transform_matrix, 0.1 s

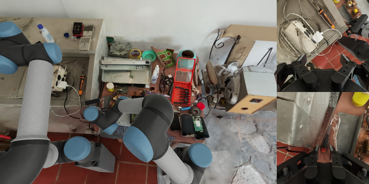R 285 296 25, 42 13 -90, 30 -95 0, 23. L 332 504 378, -1 0 -100, -67 -74 1, 85. Camera -135 -11 1067, 49 3 -87, 5 -100 0
right matrix: 0.857 0.300 0.419 0.285 0.270 -0.954 0.131 0.296 0.439 0.001 -0.898 0.025; gripper: 0.023
left matrix: 0.745 -0.667 -0.009 0.332 -0.667 -0.745 -0.002 0.504 -0.005 0.008 -1.000 0.378; gripper: 0.085

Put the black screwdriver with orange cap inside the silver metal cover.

right matrix: 0.857 0.299 0.419 0.285 0.269 -0.954 0.131 0.295 0.439 0.001 -0.899 0.025; gripper: 0.000
